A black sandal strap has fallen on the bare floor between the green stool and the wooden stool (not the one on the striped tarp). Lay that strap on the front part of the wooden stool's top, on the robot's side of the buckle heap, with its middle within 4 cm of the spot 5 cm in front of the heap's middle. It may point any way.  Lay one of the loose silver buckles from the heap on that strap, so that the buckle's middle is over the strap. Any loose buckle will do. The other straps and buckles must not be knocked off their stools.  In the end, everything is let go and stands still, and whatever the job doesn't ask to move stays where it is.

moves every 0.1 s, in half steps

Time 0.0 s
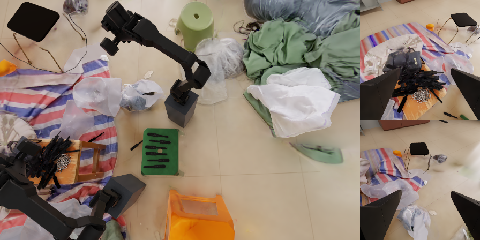C577 R425675385432559543552499585086 L344683254437567540555503583087

L518510508488510500500
L536520515476518500500
L568540531462528501493
L593556541458534499493
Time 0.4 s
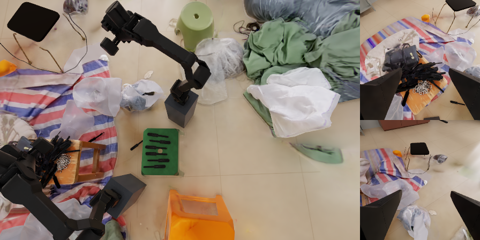C577 R425675385432559542552499585086 L354688258443574536567518572078

L605570546452544497500
L605576544448548497500
L605584544446556495492
L601588542448560493494
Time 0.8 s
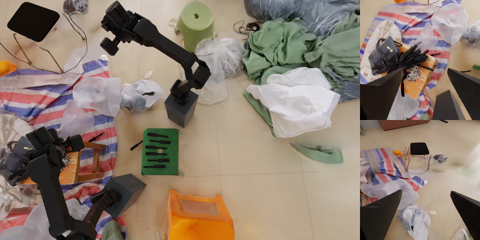C577 R425675385432560542552499585086 L372701265454585526585534540075

L595596539450566491495
L591600537452568489500
L583608533456570487494
L578612531460570483500
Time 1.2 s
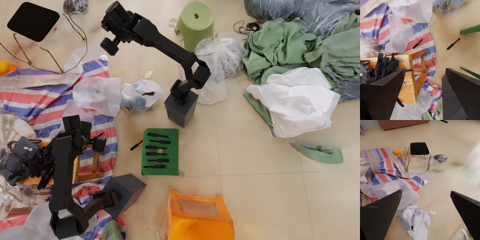C577 R425675385432560542552499585086 L390720273471595514594531486068

L568618527466568481494
L562622523470566480500
L550628517476560480500
L540632515480556482500
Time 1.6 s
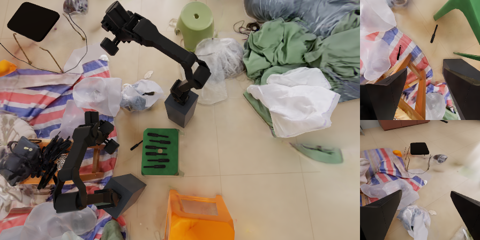C577 R425675385432560542552499585086 L402744277490599502580509440061

L528634510486546484500
L520636506490538486500
L516636504494520492500
L516638504498508498500
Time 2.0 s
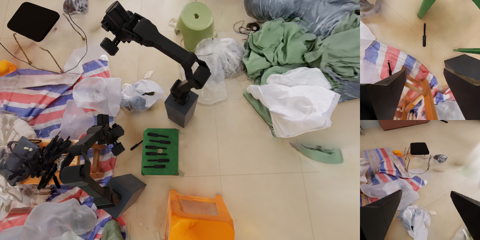C577 R425675385432560542552499585086 L407775278500600495561496421061

L518636504
L516636506
L516636504
L514638504
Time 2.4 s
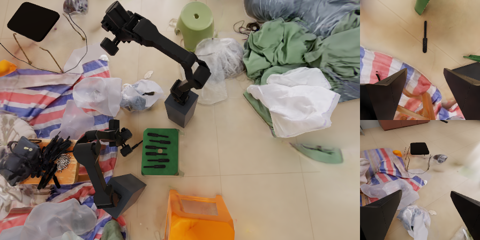C577 R425675385432560542552499585086 L410799278499600495561496421061

L518636504
L518634504
L518618502
L516602500
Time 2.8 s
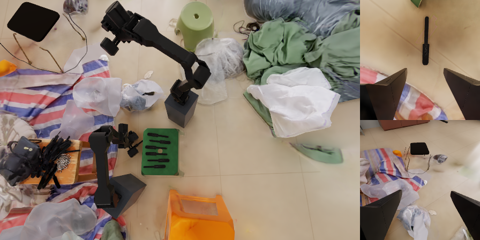C577 R425675385432560542552499585086 L414827277499600495561496421061

L512572502
L508550500
L504522500
L500508500
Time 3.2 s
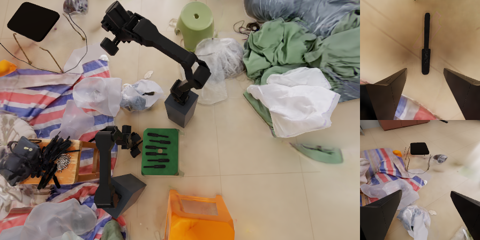C577 R425675385432560542552499585086 L415836277499600495561497421061

hold
hold
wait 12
L506518500500500498474
L510538500500500500474
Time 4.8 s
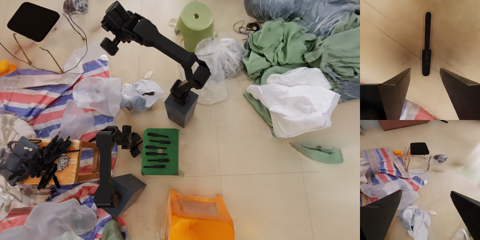C577 R425675385432560542552499585086 L416838277499600495561497421038

L508540498500500500488
L504534500500500500509
L500518498
L500506500
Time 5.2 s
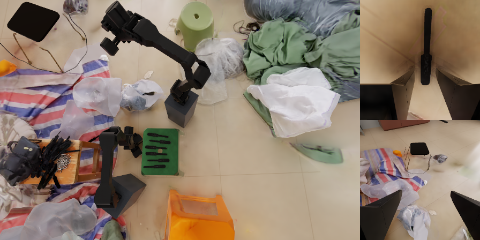C577 R425675385432559542552499585086 L417843277499600495562497421035

hold
hold
L500504500
L500506498
L500508500
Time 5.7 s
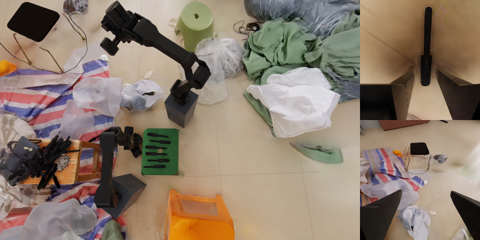C577 R425675385432559542552499585086 L417844277499600495562497421035

L500508500
L500508500
L500508502
L500508500
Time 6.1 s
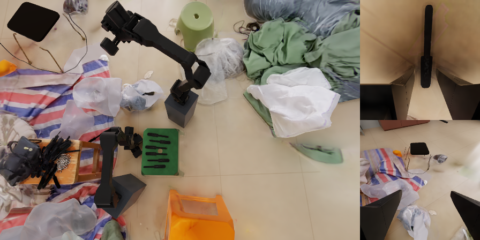C577 R425675385432559542552499585086 L417845277499600495562496421035

L500500500
L500500500
L502500498
L502496500
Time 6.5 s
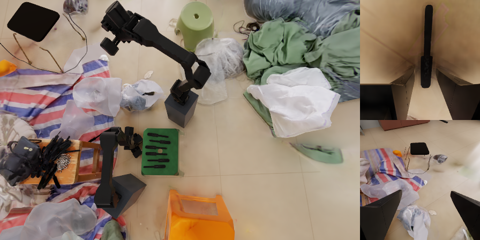C577 R425675385432559542552499585086 L417845277499600495561497421035

L500498498
hold
hold
L500500500500500500465
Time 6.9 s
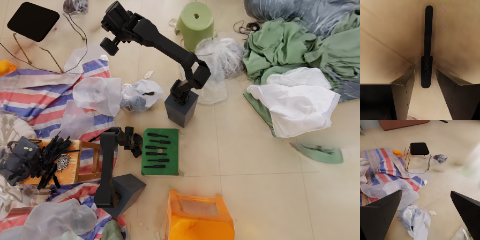C577 R425675385432559542552499585086 L417845277499600495561497421035

L500500500500500500465
L500498500500500500479
L500498502500500500487
L500500500500500500487
L500502498500500500487
hold
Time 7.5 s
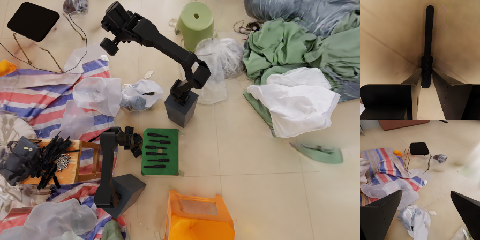C577 R425675385432559542552499585086 L417845277499600495561497421014

hold
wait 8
L498478498
L494454502
L484416500
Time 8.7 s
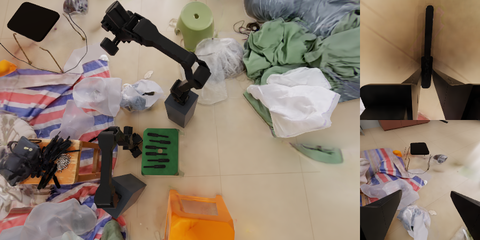C577 R425675385432559542552499585086 L416839277499600495562497421014

L474386500
L466370491
L462368481
L466368473
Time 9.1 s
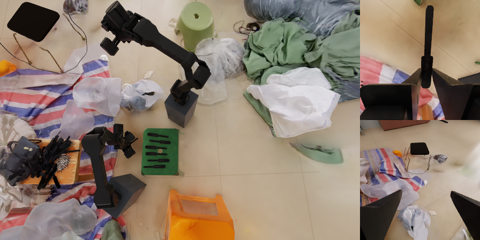C577 R425675385432559542552499585086 L409813275499600495562497421014

L470368468
L475368462500496500490
L475366462500492500490
L475368458500482500490
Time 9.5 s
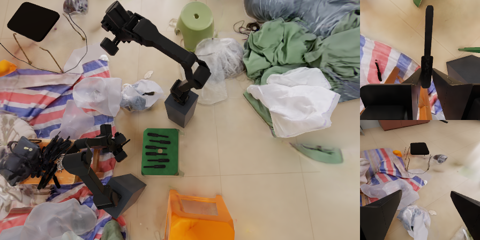C577 R425675385432559542552499585086 L404787269500600495565497424014

L475368458500472500490
L475370454500462500490
L473368454500456500490
L467372453500452500490
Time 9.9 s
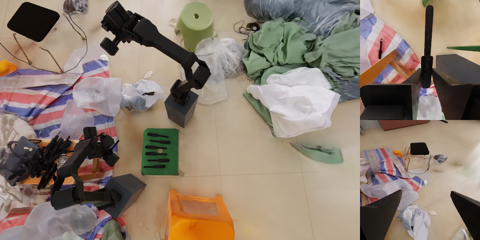C577 R425675385432559542552499585086 L399760260501600495582497444014

L461372455500448500490
L451380451500448500490
L443382449500450500490
L419404443500454502490
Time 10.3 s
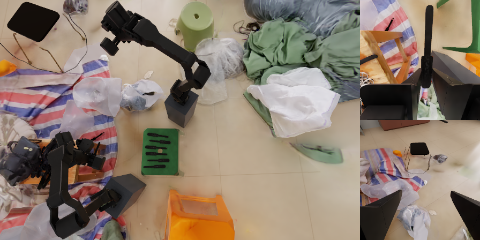C577 R425675385432559542552499585086 L389737250502600495597496476014

L403422442500456500490
L387462444500464502490
L383494442500472500490
L411542459500484500490
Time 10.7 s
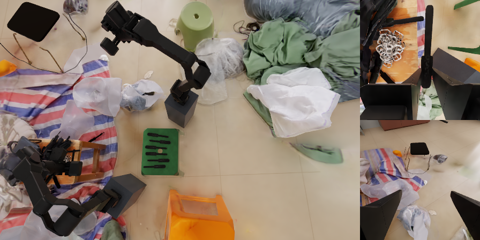C577 R425675385432559542552499585086 L368732239504600496600496499014

L442572475
L476570490
L488548494
L498522498
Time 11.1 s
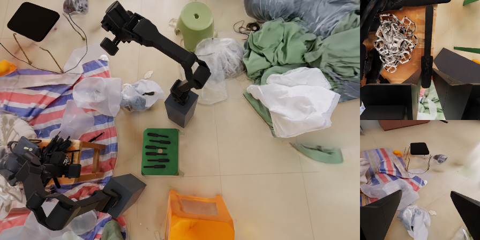C577 R425675385432559542552499585086 L363743237504600496600496500014

L500508498
hold
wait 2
L500504500
L500508500
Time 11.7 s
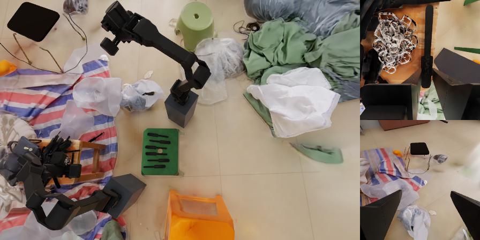C577 R425675385432559542552499585086 L363744237504600496600496501014

L500508498
L500508500
L500508500
L500510500
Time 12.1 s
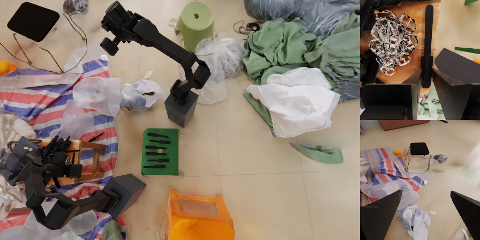C577 R425675385432559542552499585086 L363746237504600496600496501014

L500506500
L500508500
L500508500
L498506500
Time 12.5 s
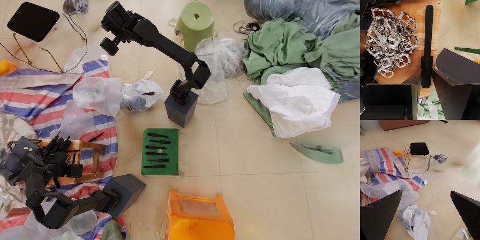C577 R425675385432559542552499585086 L363747237504600496600496501014

L500506500
L500508498
L500500500
L500500500
L498500500
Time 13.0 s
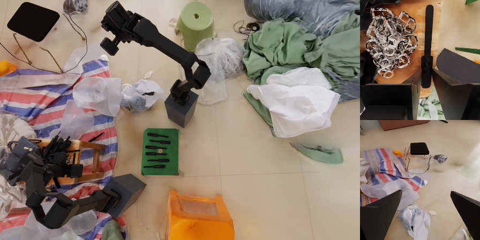C577 R425675385432559542552499585086 L363747237504600496600496501014

L500498500
L502498498
hold
L498498500500500502514
L500498500500500500513
L500496500500500500512
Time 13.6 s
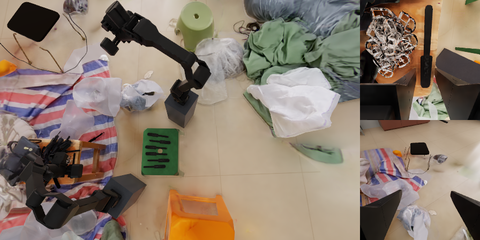C577 R425675385432559542552499585086 L363747237504600496600496501026

L500496502
L496482500500498502500
L492468500502494502500
L468464491500470502474
